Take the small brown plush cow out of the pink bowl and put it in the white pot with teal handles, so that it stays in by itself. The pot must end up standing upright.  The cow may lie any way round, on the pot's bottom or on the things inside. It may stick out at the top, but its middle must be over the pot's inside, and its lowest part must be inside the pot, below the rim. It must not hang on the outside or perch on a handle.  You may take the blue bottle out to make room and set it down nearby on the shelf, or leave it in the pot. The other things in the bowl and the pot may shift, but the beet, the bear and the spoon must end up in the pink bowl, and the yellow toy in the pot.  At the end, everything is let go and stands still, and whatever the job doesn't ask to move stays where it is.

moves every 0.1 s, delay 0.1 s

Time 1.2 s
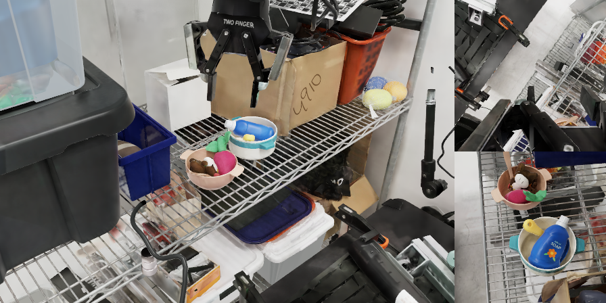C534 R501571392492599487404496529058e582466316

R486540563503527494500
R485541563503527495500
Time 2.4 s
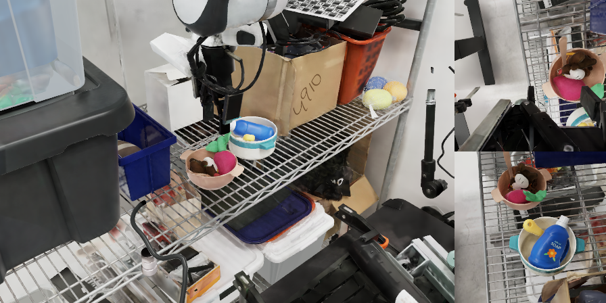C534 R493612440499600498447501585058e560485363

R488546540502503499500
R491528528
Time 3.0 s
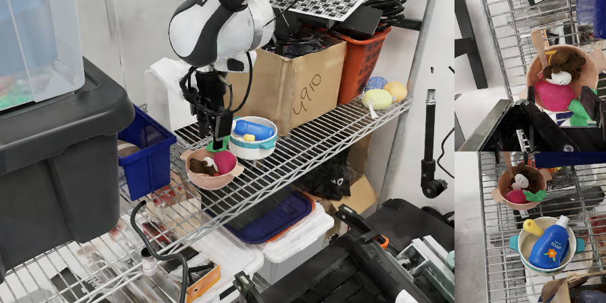C534 R490624450499600500449500586058e555495372

R502500502
R504502499
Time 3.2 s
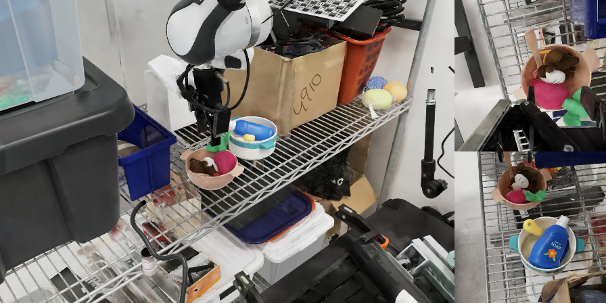C534 R489623451499600500449499586058e554495372

R504503498
R503502498
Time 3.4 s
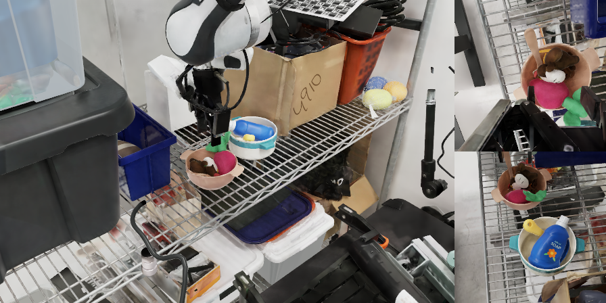C534 R490624450500600500449500586058e554495372

R501501499
hold
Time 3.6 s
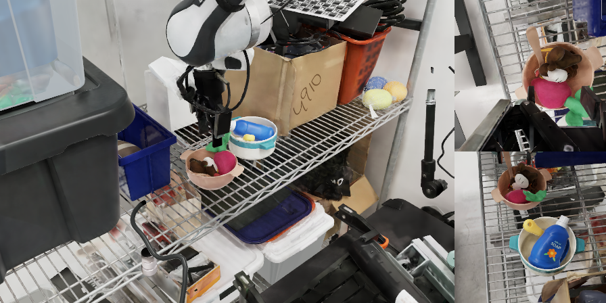C534 R490624450500600499449501586058e554495372

hold
hold
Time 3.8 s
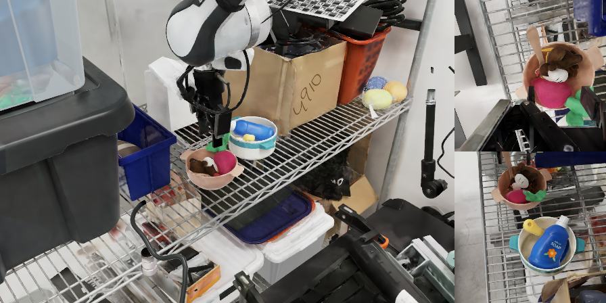C534 R490624450500600499449501586058e554496372

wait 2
R499514501
R498529504
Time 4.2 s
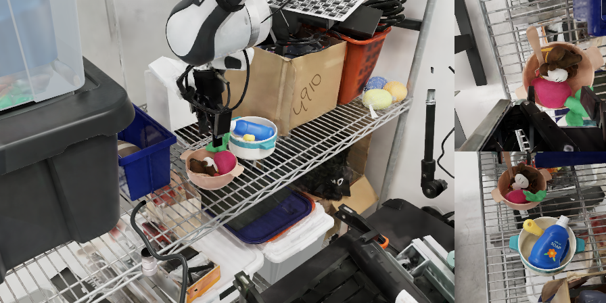C534 R490624450501600499449501586058e554496372

R497542505
R496549507
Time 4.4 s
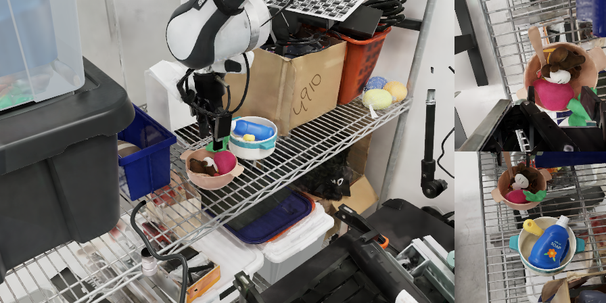C534 R491629450501600498449503586058e553498374

R495547508
R495542508503500502500
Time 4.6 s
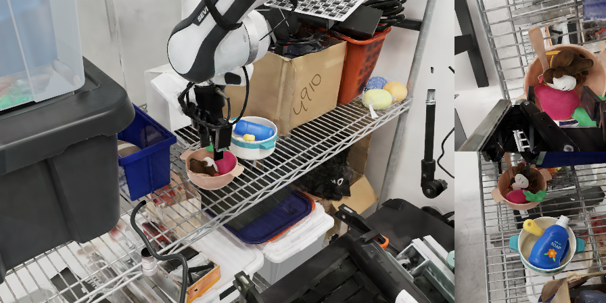C534 R491636450502600497449503586058e551502376

R495532507503500502500
R495524507503500502500
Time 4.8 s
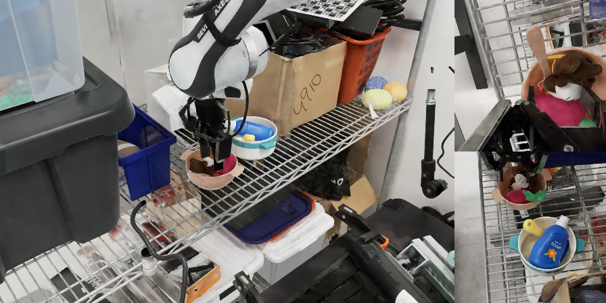C534 R491642450501600497449503586058e550505378

R496513506
R496506506
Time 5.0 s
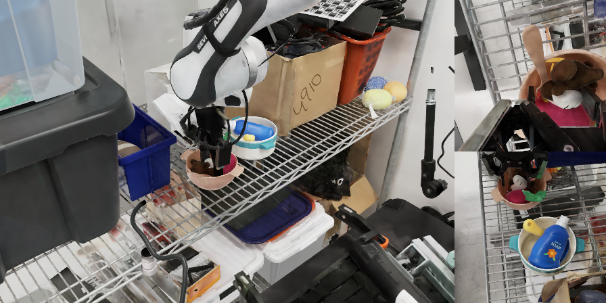C534 R490645450501600497449503586058e549507379

R497502506
R497500505
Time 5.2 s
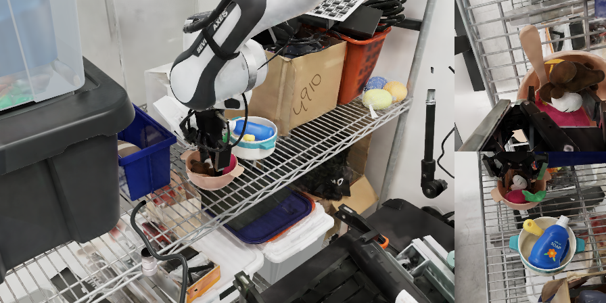C534 R490645450501600498449503586058e549508379

R498500505
R498501503
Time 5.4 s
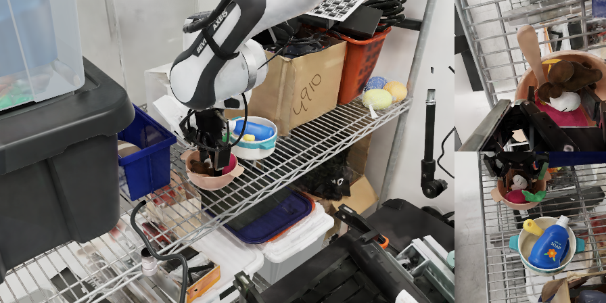C534 R490645451500600499449501586058e549508379

hold
hold
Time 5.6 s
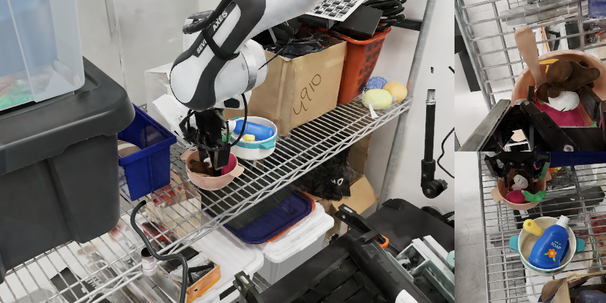C534 R489645452500600500449500586058e549508379

hold
hold
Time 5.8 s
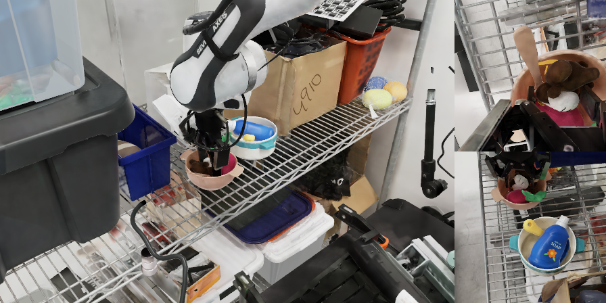C534 R489645452500600500449500586058e549508379

R501500498
R501500498
R501500498
R501500498
R501500498
R501500498
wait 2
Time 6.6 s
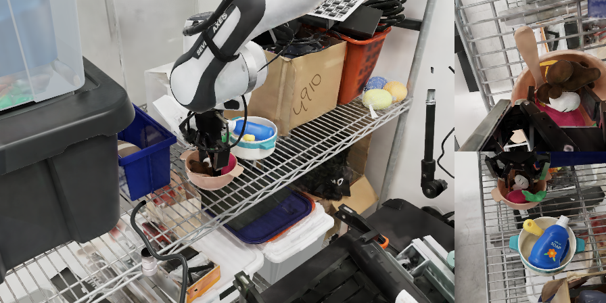C534 R489646452500600500449500586058e549508379

hold
R500498500
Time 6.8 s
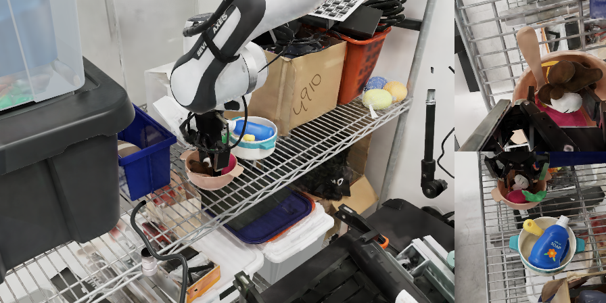C534 R489646451500600500449500586058e549508379

R500498501500500500460
R500497501500500500460
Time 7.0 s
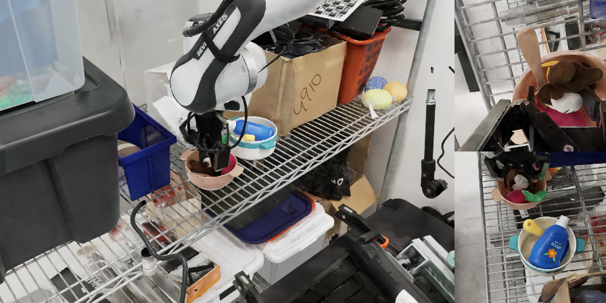C534 R489646451500600500449500586055e549508379

R500497501500500500460
R500497501500500500460
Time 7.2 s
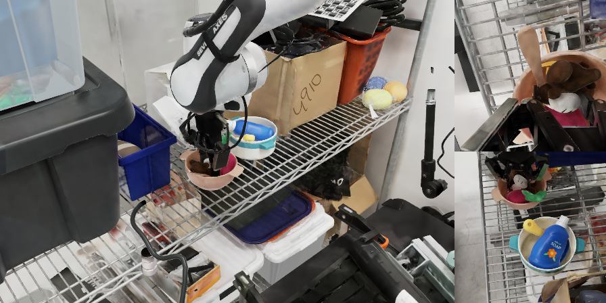C534 R489646452500600500449500586041e549508379

R501497500500500500460
R501497500500500500461
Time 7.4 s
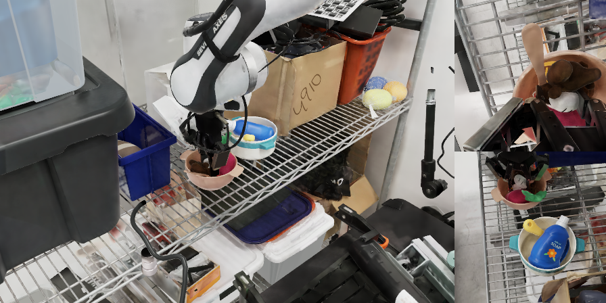C534 R489646452500600500449500586039e549508379

R501488500500500500461
R501478500500500499462
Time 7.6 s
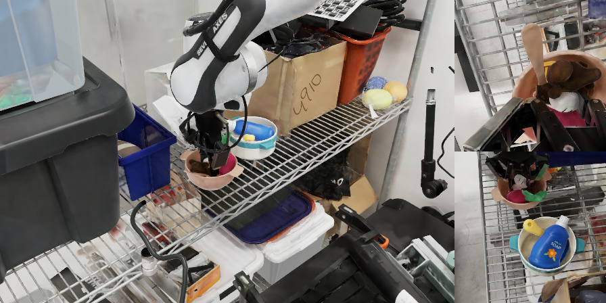C534 R489645452500600500449500586039e549508379

R501461499
R503446496
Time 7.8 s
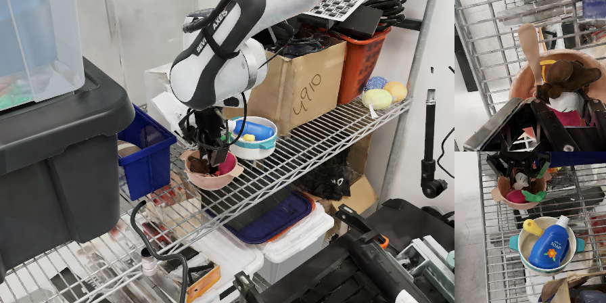C534 R489642453499600501449498586039e549506378

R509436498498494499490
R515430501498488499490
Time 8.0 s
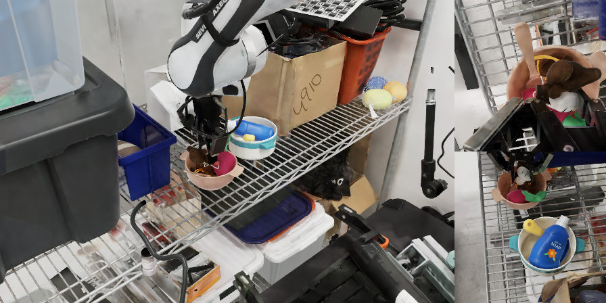C534 R489633454500600502449498586039e551502376

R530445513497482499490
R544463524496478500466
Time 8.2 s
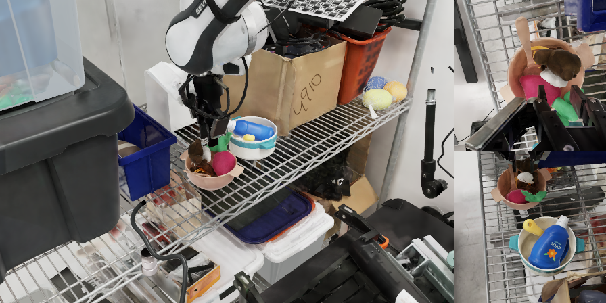C534 R491622457501600503443498582028e553497373

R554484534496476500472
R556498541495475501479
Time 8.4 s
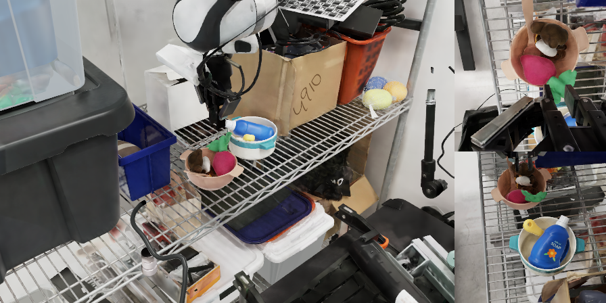C534 R499617462501600503435498576015e557495373

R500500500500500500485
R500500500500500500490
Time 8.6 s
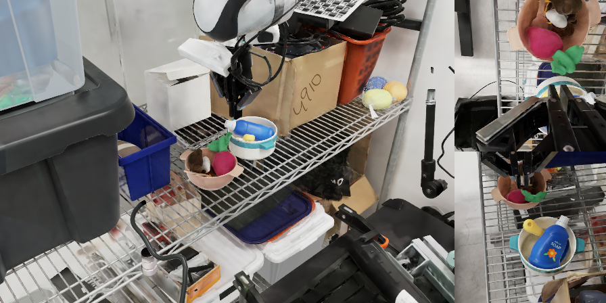C534 R508617467502600503430499571002e560495375

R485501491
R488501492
